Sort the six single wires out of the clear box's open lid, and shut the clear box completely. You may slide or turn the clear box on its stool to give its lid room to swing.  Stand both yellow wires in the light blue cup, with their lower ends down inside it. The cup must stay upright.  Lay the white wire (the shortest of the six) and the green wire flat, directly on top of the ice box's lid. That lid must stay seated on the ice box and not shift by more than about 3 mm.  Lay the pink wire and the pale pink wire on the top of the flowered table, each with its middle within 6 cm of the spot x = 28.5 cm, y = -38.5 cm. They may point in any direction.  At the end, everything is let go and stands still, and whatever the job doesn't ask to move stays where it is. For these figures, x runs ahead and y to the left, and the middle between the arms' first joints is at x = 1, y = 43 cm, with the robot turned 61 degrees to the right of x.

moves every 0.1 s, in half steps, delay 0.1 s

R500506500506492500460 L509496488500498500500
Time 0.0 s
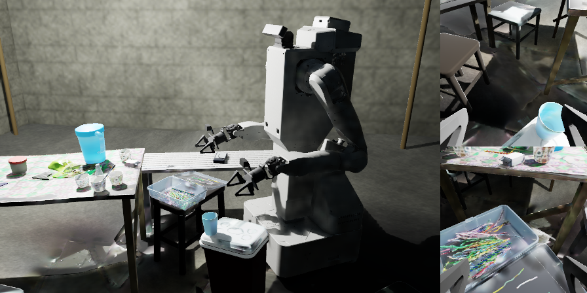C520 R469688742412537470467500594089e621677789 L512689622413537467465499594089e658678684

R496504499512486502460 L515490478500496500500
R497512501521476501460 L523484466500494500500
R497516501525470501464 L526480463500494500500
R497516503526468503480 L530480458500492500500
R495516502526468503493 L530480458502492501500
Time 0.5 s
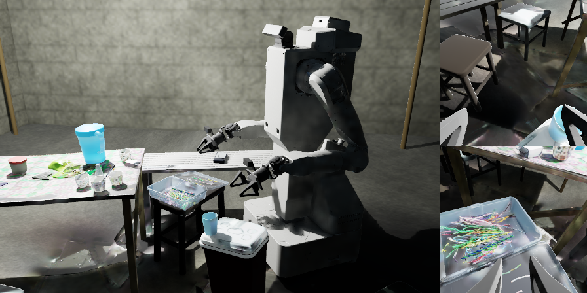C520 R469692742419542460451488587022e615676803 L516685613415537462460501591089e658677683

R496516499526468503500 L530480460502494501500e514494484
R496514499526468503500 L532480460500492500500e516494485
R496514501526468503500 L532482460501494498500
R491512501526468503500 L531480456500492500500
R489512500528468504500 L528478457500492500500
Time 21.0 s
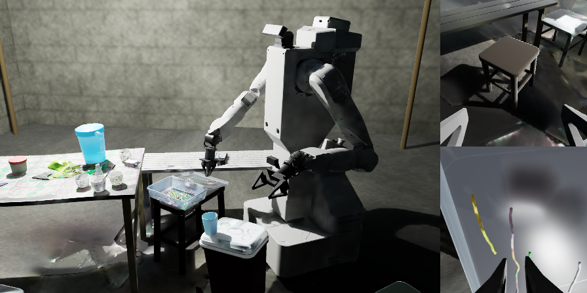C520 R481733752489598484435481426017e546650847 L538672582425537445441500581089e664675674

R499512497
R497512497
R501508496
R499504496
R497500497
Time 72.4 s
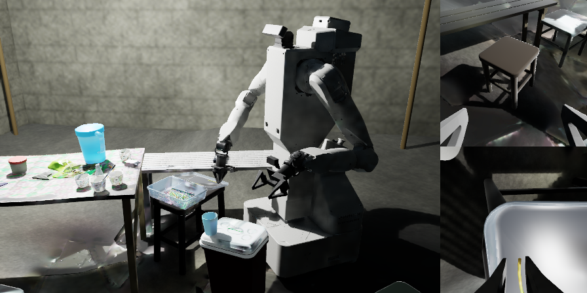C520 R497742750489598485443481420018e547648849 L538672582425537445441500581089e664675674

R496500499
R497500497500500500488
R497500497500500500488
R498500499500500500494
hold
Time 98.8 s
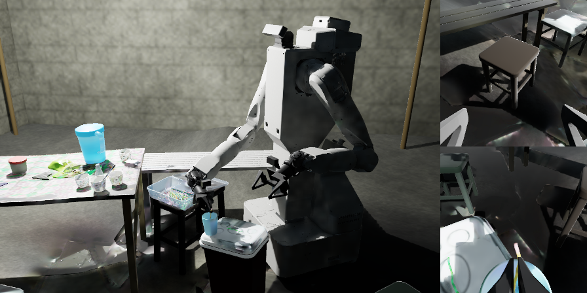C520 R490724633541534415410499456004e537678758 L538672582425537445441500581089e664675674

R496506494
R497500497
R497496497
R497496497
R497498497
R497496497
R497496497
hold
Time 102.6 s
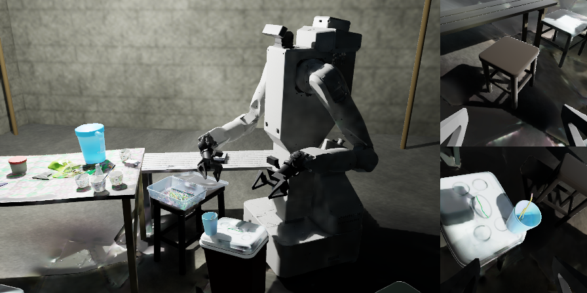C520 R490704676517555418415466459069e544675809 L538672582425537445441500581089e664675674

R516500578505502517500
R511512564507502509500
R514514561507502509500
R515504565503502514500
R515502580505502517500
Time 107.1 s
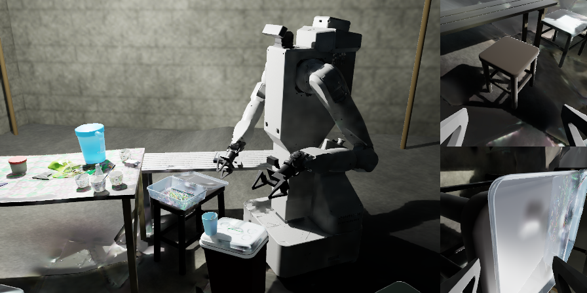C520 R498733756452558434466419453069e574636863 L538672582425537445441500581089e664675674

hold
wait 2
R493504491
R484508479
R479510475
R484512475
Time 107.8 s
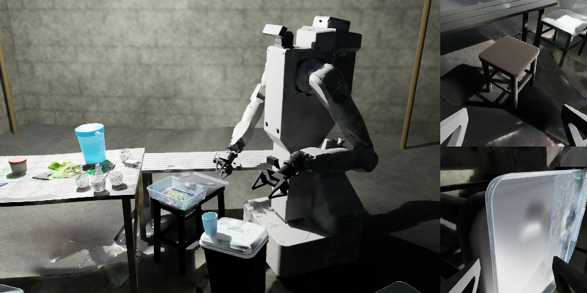C520 R496735754452558434466419453069e574639862 L538672582425537445441500581089e664675674

R488510481
R488506481
R492484486
R496466492
R501444498
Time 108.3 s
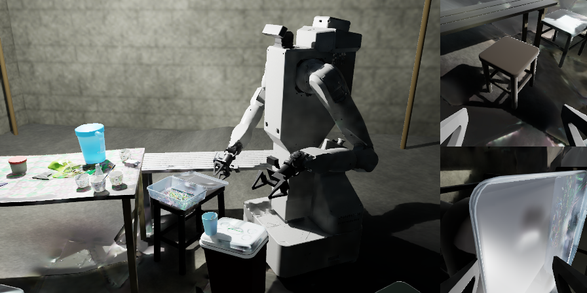C520 R493736750452559435465419452069e573643858 L538672582425537445441500581089e664675674

R496424499
R496412494
R493408489502498501500
R487402478508498496500
R481402472512500491500
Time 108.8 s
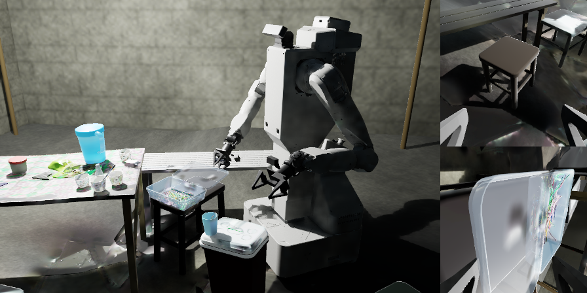C520 R493720749454560435464420451069e569633865 L538672582425537445441500581089e664675674

R473412463515500488500
R478442468511498493500
R474448467510500495500
R480458473508500495500
R477462470509500493500
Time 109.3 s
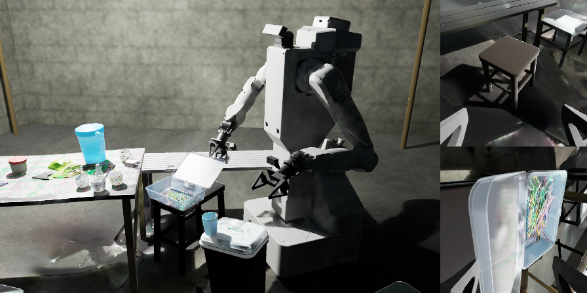C520 R489703743460572444458431441069e559629865 L538672582425537445441500581089e664675674

R476462468511500493500
R474466467514502490500
R471462462512502491500
R472466460509500493500
R470468459510500491500
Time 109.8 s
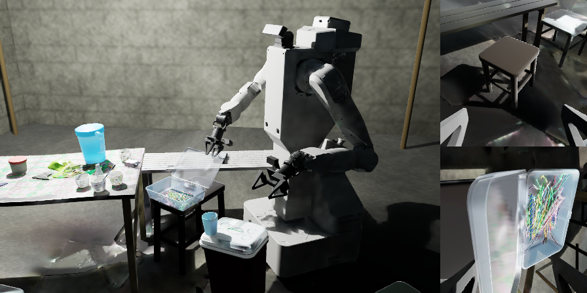C520 R485697738468584456451446432069e551638858 L538672582425537445441500581089e664675674

R470472459510500491500
R471474462512500491500
R471480462514502490500
R474480465514502490500
R471480464512500490500
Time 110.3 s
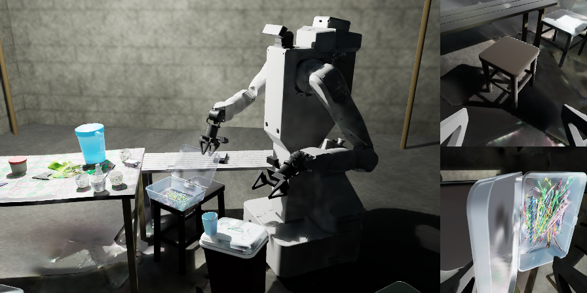C520 R480693731478592468446461425069e541648845 L538672582425537445441500581089e664675674

R474482467512500491500
R470484461519500488500
R468488454527500480500
R460490447532500476500e398510390
R452486444534502476500e384494385
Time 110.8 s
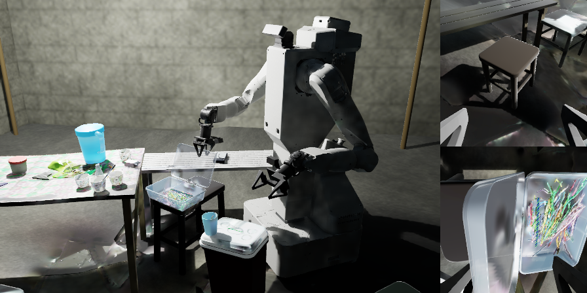C520 R476692724489598484443481420069e528655830 L538672582425537445441500581089e664675674

R447490447540502472500e368466383
R436492447546502468500e334416388
R419492447548500467500e314378385
R403492452554500464500e299344373
R386500445558502464500e294328352
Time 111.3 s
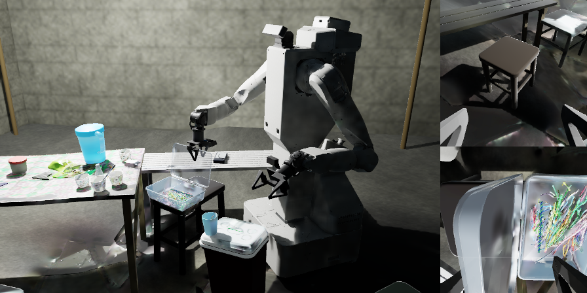C520 R471693718502600499443500418069e512652817 L538672582425537445441500581089e664675674

R371508438561502463500e296316325
R374506443557504468500e312320333
R368522437555504471500e329332316
R365536433557506472500e348346299
R374522443551506478500e364352320
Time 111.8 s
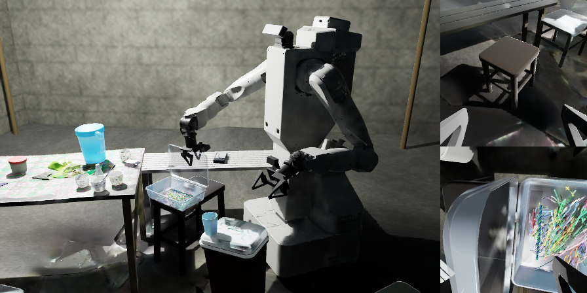C520 R466697711514598512446518418069e498642805 L538672582425537445441500581089e664675674

R371520438547506483500e378362315
R378510449538506488500e395368338
R389518455532506493500e416388350
R399522461527506497500e436408366
R410522467521506501500e455430385
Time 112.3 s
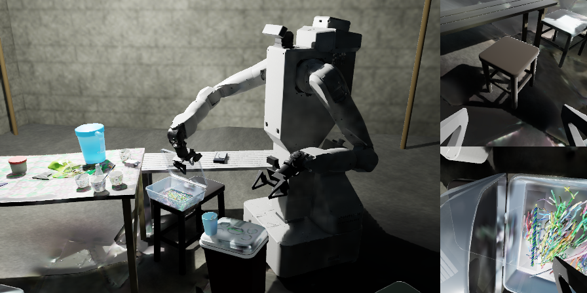C520 R459702704524594526449535421069e486632789 L538672582425537445441500581089e664675674

R427518473514504503500e472452409
R458506474506502502500e488478440
R486502476
R498512487
R499514491501500498500
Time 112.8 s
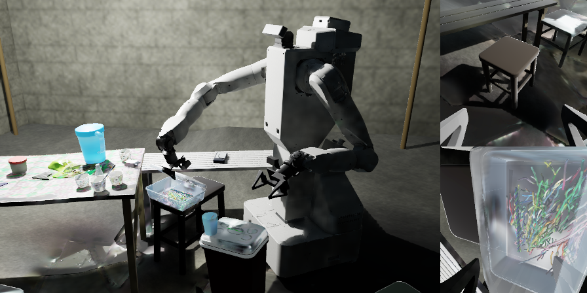C520 R446707698524591534447542426069e481624772 L538672582425537445441500581089e664675674

R499516491
R500518494
R505514493
R508508496
R507506498
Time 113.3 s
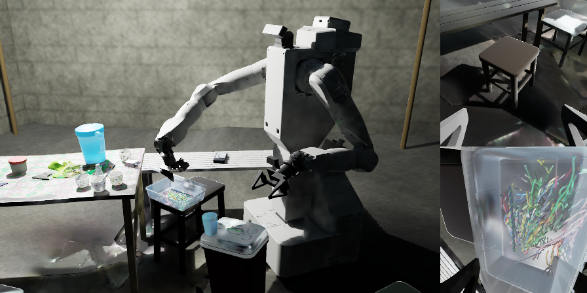C520 R445708697524591534446542427069e481625769 L538672582425537445441500581089e664675674

R506506500
R506506500
R507506498
R506506500
R506504500
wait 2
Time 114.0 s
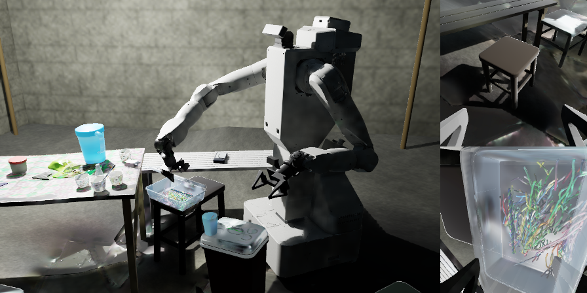C520 R445709697524591534447542426069e481625769 L538672582425537445441500581089e664675674

hold
R491518488503500499520
R482534474503500499520
R482550468500500500512
R491556471
R490546475
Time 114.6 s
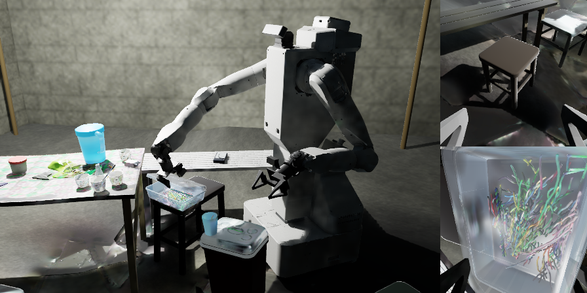C520 R442714694525590535447543427088e483628761 L538672582425537445441500581089e664675674

R487536476
R483518470497500503500
R479504465493500506500
R482474472490500509500
R482450479485500512500
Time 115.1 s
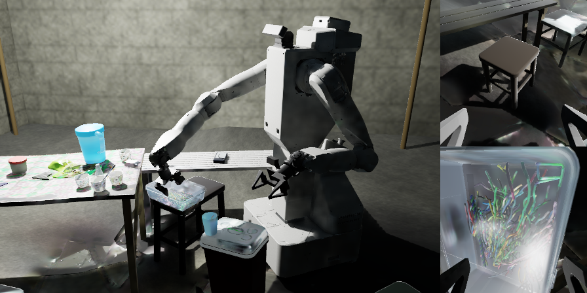C520 R440723687524591533447541426088e487631752 L538672582425537445441500581089e664675674

R488422498479500516500e469472595
R483398513475502521500e466462622
R491386531471502526500e468452650
R501378537466502528500e476448664
R502410530475502521500e486460619
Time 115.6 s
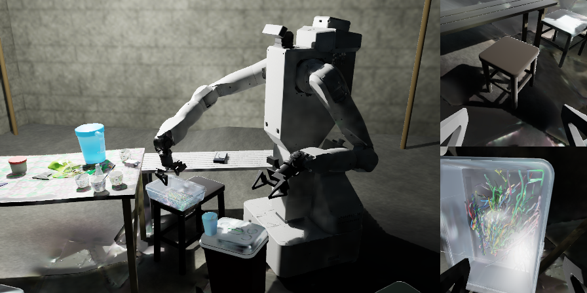C520 R440707686514598517443521420088e482626769 L538672582425537445441500581089e664675674

R499440521484502513500e493474576
R491468514493500508500
R489490500
R498494495
R497496497
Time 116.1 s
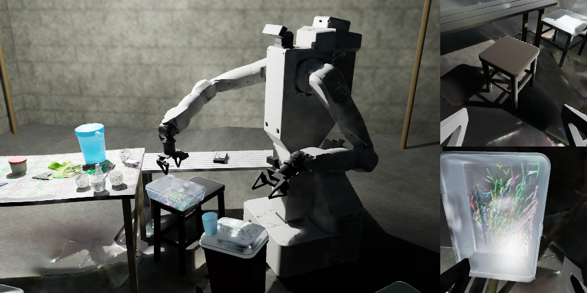C520 R440698690507599508442510419088e480622783 L538672582425537445441500581089e664675674

R497496497
R494496498
R496498499
hold
hold
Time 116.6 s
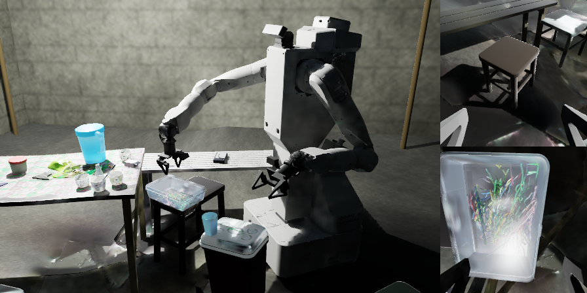C520 R440697689506600507442510419088e480622783 L538672582425537445441500581089e664675674

hold
hold
hold
hold
hold
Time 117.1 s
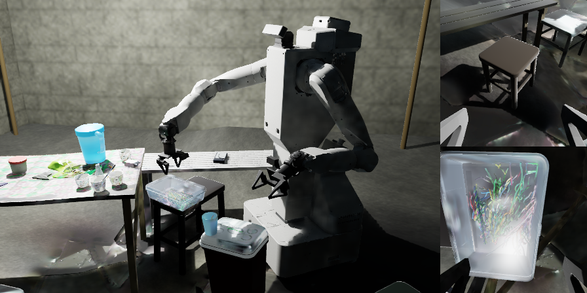C520 R440697689506600507442509419088e480621783 L538672582425537445441500581089e664675674

hold
hold
hold
hold
hold
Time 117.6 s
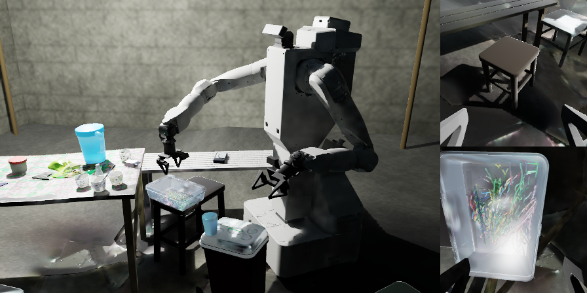C520 R440697689506600507442509419088e480621783 L538672582425537445441500581089e664675674

done
